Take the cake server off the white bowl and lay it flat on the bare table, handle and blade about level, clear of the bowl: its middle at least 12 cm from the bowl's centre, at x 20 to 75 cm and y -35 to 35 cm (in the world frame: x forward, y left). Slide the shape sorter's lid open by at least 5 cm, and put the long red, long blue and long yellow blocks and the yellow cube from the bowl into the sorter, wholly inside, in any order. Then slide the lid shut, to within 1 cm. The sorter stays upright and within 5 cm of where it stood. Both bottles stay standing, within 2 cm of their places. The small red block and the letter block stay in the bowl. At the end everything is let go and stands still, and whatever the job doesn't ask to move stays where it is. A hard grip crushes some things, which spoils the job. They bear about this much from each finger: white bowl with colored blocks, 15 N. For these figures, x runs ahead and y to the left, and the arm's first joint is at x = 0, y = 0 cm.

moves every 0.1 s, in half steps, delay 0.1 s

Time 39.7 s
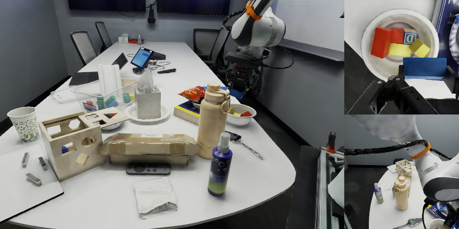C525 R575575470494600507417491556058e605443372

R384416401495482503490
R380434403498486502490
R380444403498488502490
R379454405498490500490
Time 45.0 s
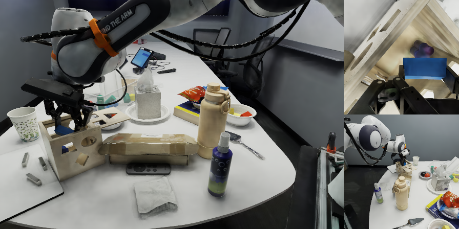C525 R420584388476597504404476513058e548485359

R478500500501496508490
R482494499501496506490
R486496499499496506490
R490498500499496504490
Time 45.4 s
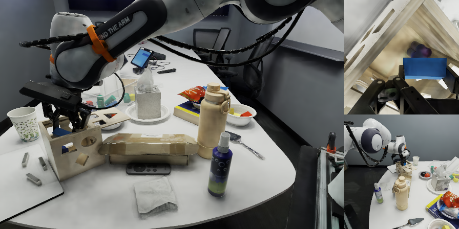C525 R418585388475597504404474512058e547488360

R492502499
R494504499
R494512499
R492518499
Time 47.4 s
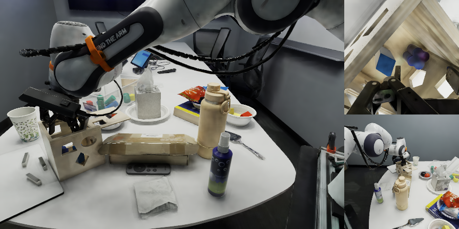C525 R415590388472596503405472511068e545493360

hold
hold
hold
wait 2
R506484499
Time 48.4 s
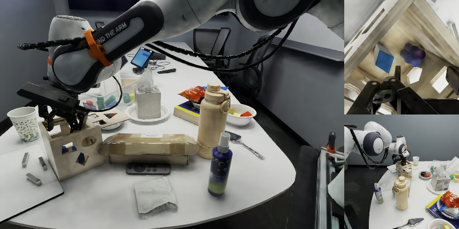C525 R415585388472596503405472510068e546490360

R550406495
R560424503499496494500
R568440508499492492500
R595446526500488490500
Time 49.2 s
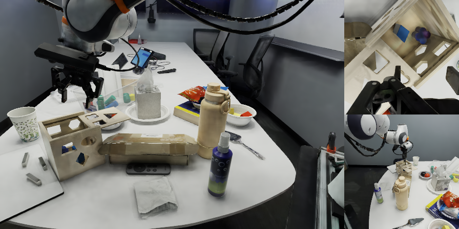C525 R431562395477597502403477502068e558469361

R680446551498484487500
R680456549500484490500
R678464549500484490500
R678472549499482492500
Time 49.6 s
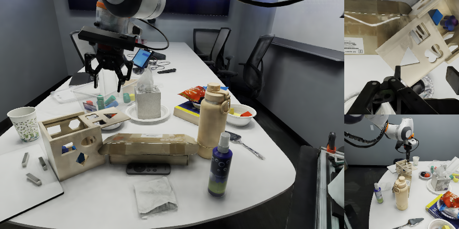C525 R453554405483599499402483493068e571456363

R676476551499482492500
R675482555499484494500
R673484556499484494500
R672490558499484494500
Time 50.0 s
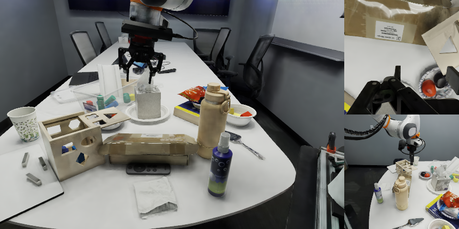C525 R477551415488599496402488484068e584447362

R670494560499484494500
R668502559499484494500
R664506559499484494500
R662514560501484494500
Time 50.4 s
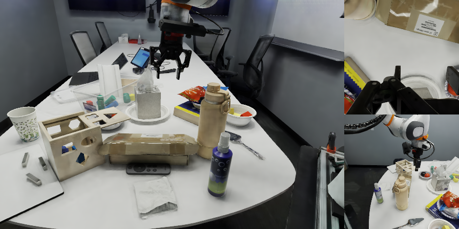C525 R501550425493600493403492476068e594442360

R658518559501484496500
R656524559499484496500
R656528559499484496500
R652536560499484496500
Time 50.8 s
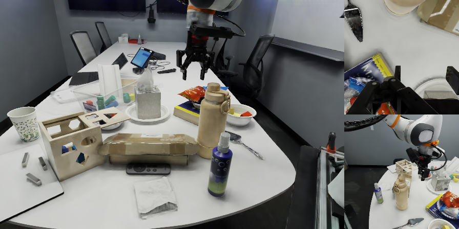C525 R524554435498600491405495468068e601440360

R650540560499484494500
R647548562499482494500
R645554563501482494500
R642566567501480492500
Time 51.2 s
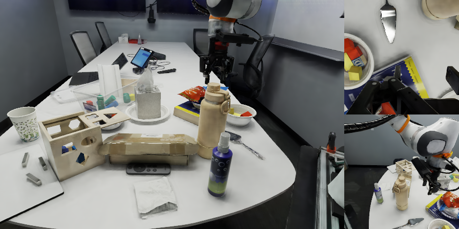C525 R547560443500599487408495460068e604439363

R640578570502480490500
R635592574504478491500
R631602575504478491500
R615606570502478490500
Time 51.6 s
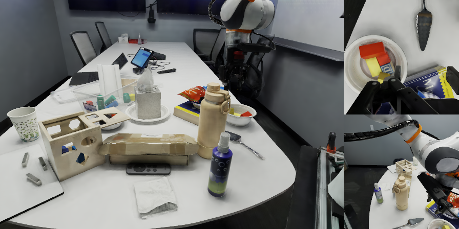C525 R567570450504598483412495452068e605441368

R604608564502478488500
R573588554504480489500
R546568549506482491500
R523538543507488493500
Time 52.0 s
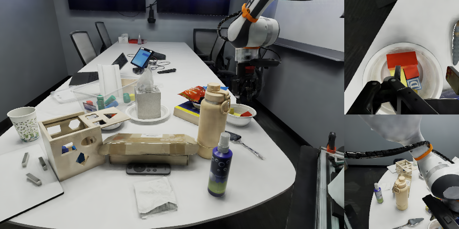C525 R582584455508598480417496445068e603446377

R511518539507492493500
R510506536509494496500
R508502534509494496500
R511502530509496496500
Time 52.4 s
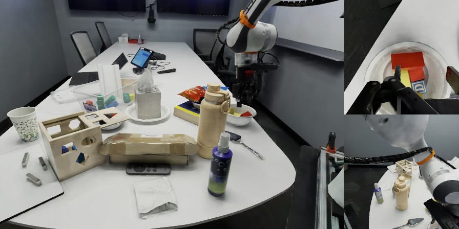C525 R583588456510598480418496442068e601448380

R511504528509496496500
R510504524507498495500
R507506518
R504504511
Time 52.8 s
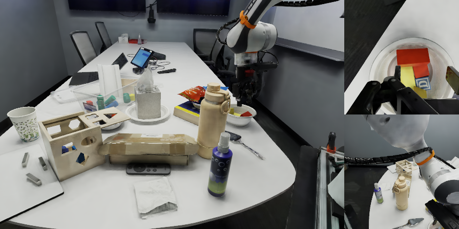C525 R584588459511598483420499440068e601448380

R501504506
hold
hold
hold
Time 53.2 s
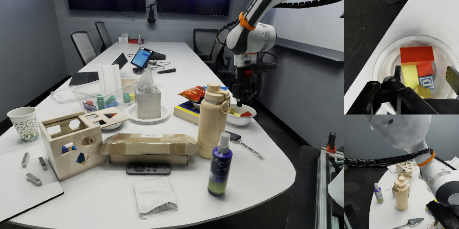C525 R584588460512598484420500441068e601449381

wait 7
R500502498500496502500
R502506498501494504500
R507520497501490506500
R509536496502488509500
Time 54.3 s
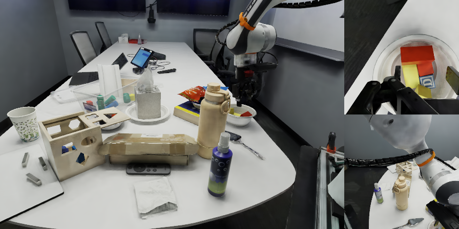C525 R584588460512598484419501441068e601449381

R510544492501490506500
R508548487499492506500
R502534488499494506500
R498522489499496506500
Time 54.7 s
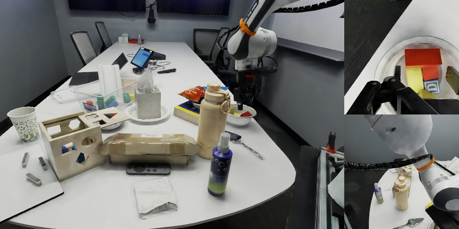C525 R586593460512598486422501438068e600450383

R496510491499496506500
R496506491499496508500
R495504493499496508500
R496504491499498508500
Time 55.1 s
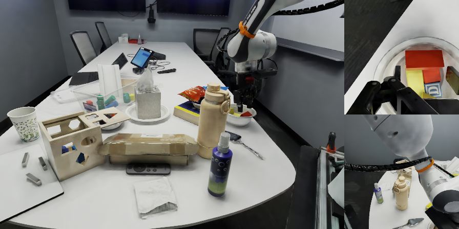C525 R586595460512598486422501437068e600451384

R496504491499498506500
R497502493
R497508493
R499516494
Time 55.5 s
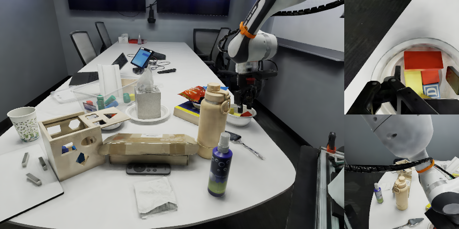C525 R586596459510598486423499436068e600451384

R501524494
R503530494
R502524498
R502518502
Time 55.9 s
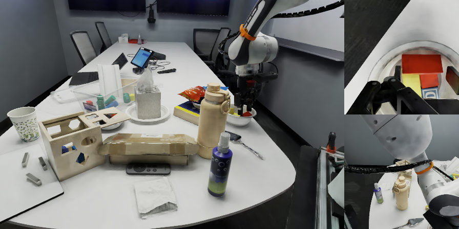C525 R586598458510599486423498436068e600451385

R499510504
R499506504
R499504504500502500460
R499504504500502500460
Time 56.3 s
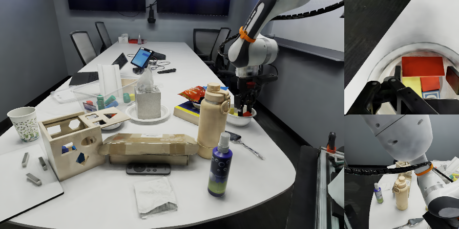C525 R586599458510599486423498436067e600452386

R499504504500500500460
R499504504500500500460
R499504504500500498460
R499504504500500498460
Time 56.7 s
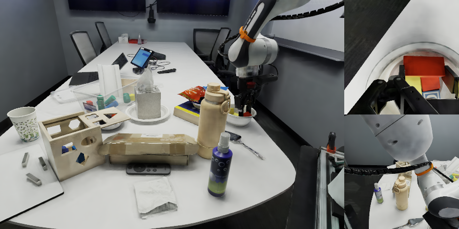C525 R586599458509599486423498437057e600452386

R499504504
R499502504
R499502504
R499502504
R499502504
R499502504
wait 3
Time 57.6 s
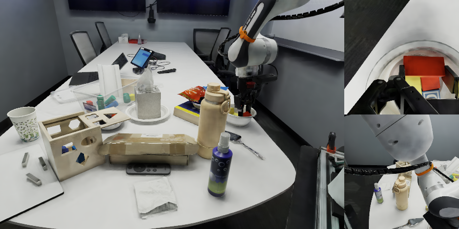C525 R586599459509599486423498436057e600452386

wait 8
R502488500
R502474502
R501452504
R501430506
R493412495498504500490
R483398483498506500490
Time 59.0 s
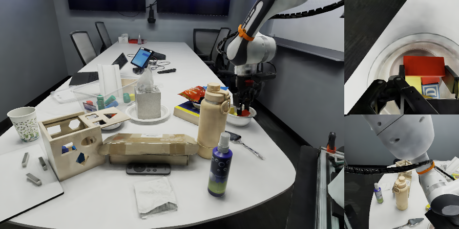C525 R585597461509599487423499436055e600451385

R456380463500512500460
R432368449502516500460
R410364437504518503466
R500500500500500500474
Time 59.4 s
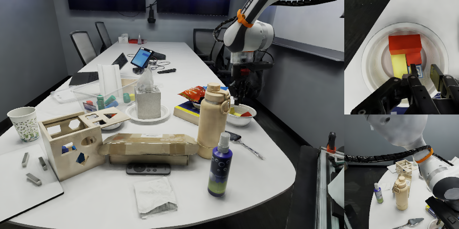C525 R576584460507599488420498440022e601448380

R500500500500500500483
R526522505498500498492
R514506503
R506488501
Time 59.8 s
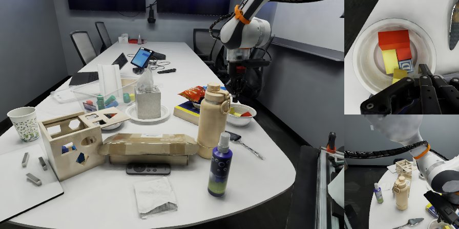C525 R573584459508599488419499441000e600447378

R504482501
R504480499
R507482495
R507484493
